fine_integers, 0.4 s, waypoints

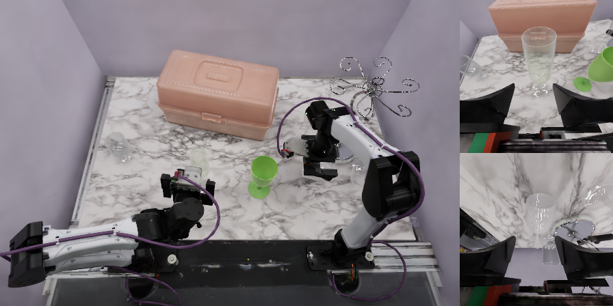R 281 -283 94, -3 -4 -100, 100 -8 -3, 91. L 204 147 161, 97 -13 -20, -14 -99 -5, 91. Camera -164 56 955, 50 -2 -87, -2 -100 2
28140,-28259,9396,23040,21256,-783,9105,20392,14746,16080,23818,-2192,19600,9054

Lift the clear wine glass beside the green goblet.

29071,-27795,5736,23600,20316,-191,9105,23277,12948,16200,23256,-2342,19346,9100
